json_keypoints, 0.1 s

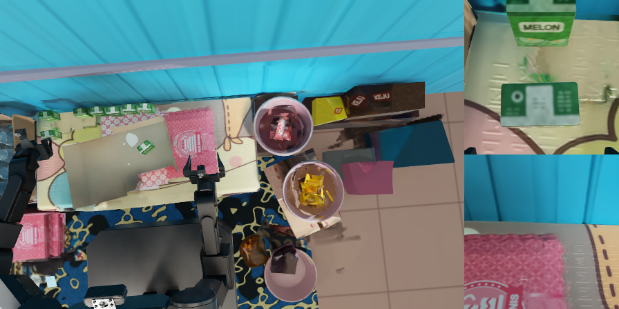R 447 -227 171, 94 1 -34, 2 -100 3, 99. L 562 398 109, 62 5 -79, 7 -100 -1, 59. Camera 342 -328 1377, 9 0 -100, -8 -100 -1
{"right": {"points": [334.0, -227.8, 212.1, 446.0, -167.7, 169.9, 447.8, -286.6, 173.0]}, "left": {"points": [487.7, 392.3, 203.7, 564.7, 358.8, 109.1, 558.9, 438.0, 109.7]}}

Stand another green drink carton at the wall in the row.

{"left": {"points": [489.1, 392.3, 200.7, 566.2, 359.1, 105.9, 559.7, 439.6, 106.8]}}
